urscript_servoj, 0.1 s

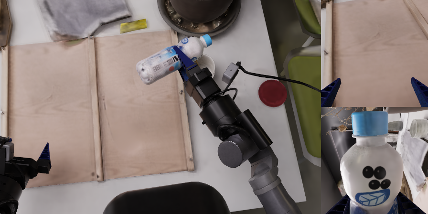R joints -1 -23 15 -111 -59 5 -40, 485 -119 238, 94 35 1, 1 0 -100, 56. L joints 27 44 2 -122 43 28 96, 342 318 92, 78 -21 -58, -26 -96 -1, 103. Camera 136 -24 1116, 24 -4 -97, -15 -99 0
servoj([-0.0158, -0.3997, 0.2684, -1.9318, -1.0374, 0.0868, -0.6945]) # right
rq_move(116) # right
servoj([0.4724, 0.7604, 0.0292, -2.1293, 0.7473, 0.4834, 1.6683]) # left
rq_move(0) # left

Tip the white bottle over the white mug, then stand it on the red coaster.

servoj([-0.0002, -0.3975, 0.2491, -1.9399, -1.0194, 0.0955, -0.7197]) # right
rq_move(215) # right
